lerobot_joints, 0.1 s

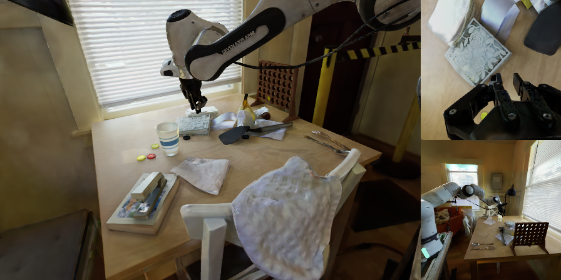R joints 29 57 -15 -60 -13 123 -54, 794 205 145, 27 -32 -91, -95 7 -31, 26. Camera 167 734 441, 64 -61 -47, -71 -70 -6
{"j1.pos": 29.0, "j2.pos": 56.8, "j3.pos": -15.0, "j4.pos": -59.5, "j5.pos": -13.4, "j6.pos": 123.2, "j7.pos": -53.8, "grip.pos": 30}

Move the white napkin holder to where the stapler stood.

{"j1.pos": 31.2, "j2.pos": 51.3, "j3.pos": -16.9, "j4.pos": -70.7, "j5.pos": -20.8, "j6.pos": 127.5, "j7.pos": -62.6, "grip.pos": 23}
